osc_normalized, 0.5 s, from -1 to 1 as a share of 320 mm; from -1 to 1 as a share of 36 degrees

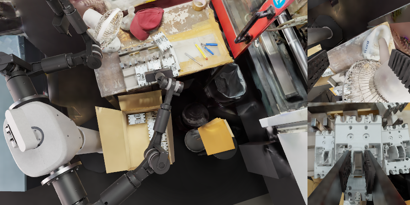R 643 82 173, 16 49 -85, 95 -32 0, 18. L 341 501 292, -1 -2 -100, 65 76 -2, 80. Camera 413 -279 1342, 10 17 -98, 86 -51 0

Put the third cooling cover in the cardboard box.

[-0.077, -0.182, 0.128, 0.074, 0.052, 0.552, 1.00, 0.000, 0.000, 0.000, 0.000, 0.000, 0.000, -1.00]
